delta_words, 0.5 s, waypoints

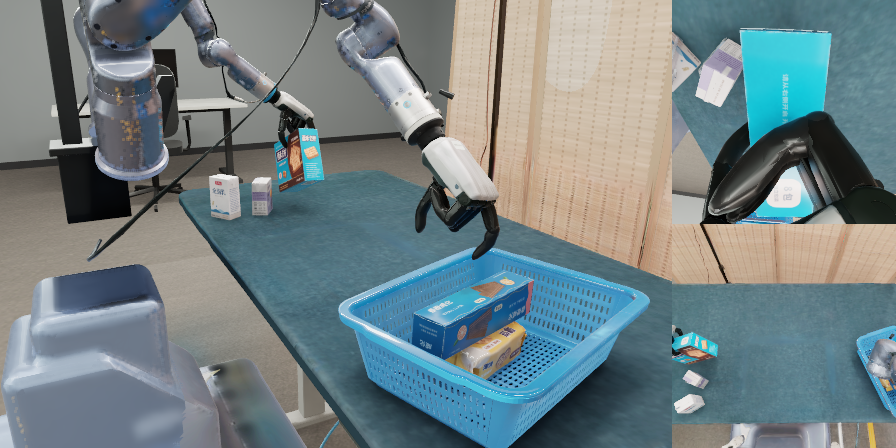R 155 257 736, -4 94 35, 77 25 -59, 81, tips -24 80 131, -33 147 136, -34 78 85, -46 79 69, -62 78 62. L -111 250 1476, 10 91 -40, 87 12 48, 49, tips 22 91 120, 39 132 134, 37 79 83, 48 81 66, 63 82 57. Camera 414, 0 30 95, 100 0 0

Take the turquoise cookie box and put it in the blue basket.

R left 50 up 10 away 120 tipaway 30 ccw 12 tipleft 1 open 18t499496503i501505499 L right 30 near 150 tipnear 26 ccw 7 tipright 5 close 49i500500500
